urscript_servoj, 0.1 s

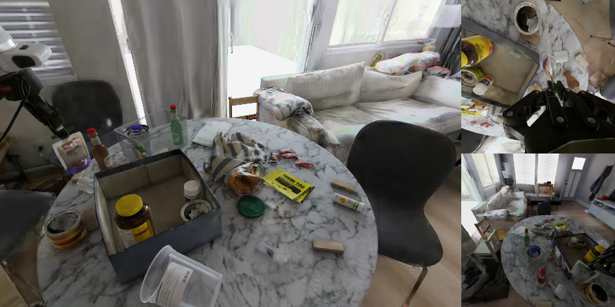R joints 22 -31 0 -155 -7 137 23, 393 142 262, 21 1 -98, -4 100 0, 15. Camera 230 -506 551, 67 47 -57, 57 -82 0
servoj([0.3781, -0.5397, -0.0038, -2.7056, -0.1176, 2.3991, 0.4037])
rq_move(212)

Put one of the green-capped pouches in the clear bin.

servoj([0.3572, -0.4247, 0.0093, -2.5968, -0.1262, 2.3961, 0.4521])
rq_move(254)
